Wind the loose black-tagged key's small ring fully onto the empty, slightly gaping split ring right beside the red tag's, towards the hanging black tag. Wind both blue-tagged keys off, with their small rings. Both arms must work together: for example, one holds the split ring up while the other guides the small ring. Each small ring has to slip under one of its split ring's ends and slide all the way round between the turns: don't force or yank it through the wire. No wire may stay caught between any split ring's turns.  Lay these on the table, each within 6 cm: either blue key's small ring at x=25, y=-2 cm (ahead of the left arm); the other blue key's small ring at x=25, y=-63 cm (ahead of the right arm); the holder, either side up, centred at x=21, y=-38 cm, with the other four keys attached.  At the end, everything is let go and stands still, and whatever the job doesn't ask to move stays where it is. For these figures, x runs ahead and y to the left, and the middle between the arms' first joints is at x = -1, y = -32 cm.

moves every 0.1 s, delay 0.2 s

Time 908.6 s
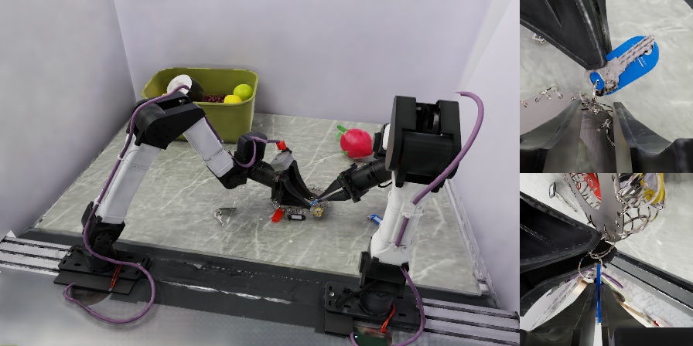C538 R534651423430568522543564437004 L531653423588512455453515413023

hold
hold
hold
hold
hold
L500499498
L500499498
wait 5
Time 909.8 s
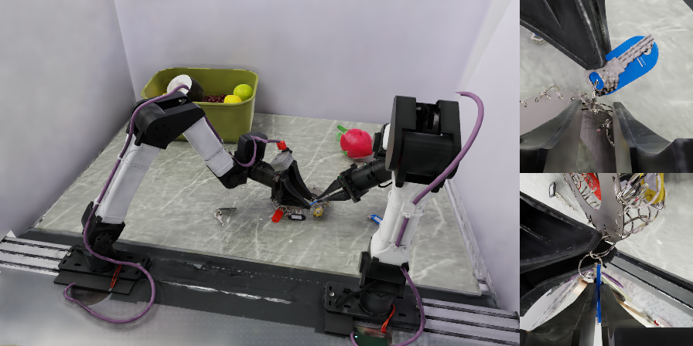C538 R534651423430568521543564436004 L531653423588512454453515413023

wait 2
R499500499506493501497
R498500498510487501497
R498501497515481501497
R497501498517478501497
R497502498518476501497
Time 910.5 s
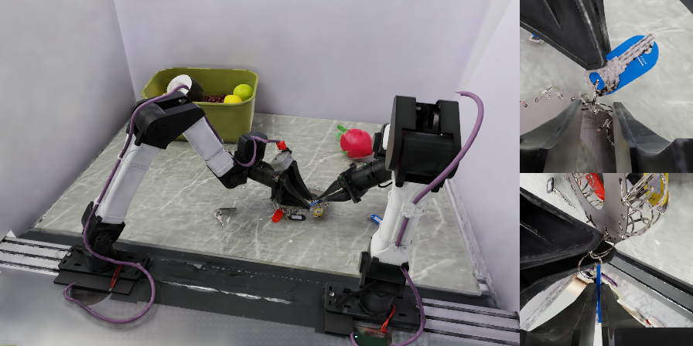C538 R534651422429567521546567442004 L531653422588512454452515413023

R498502497519476500497
R498503496518476501497
R497504495518477501497
R497505494517477502497
R497505493516478502497
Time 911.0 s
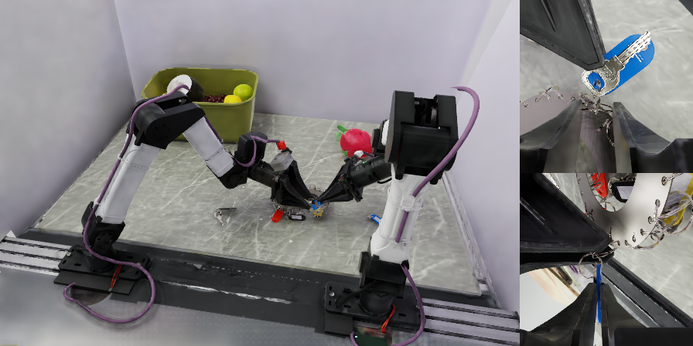C538 R534651423424563517556577470004 L531653422588511453452515414023

R497506492516477502497
R497507491515478502497
R498506491511483501497
R498505492506488500497
R499504493502492500497
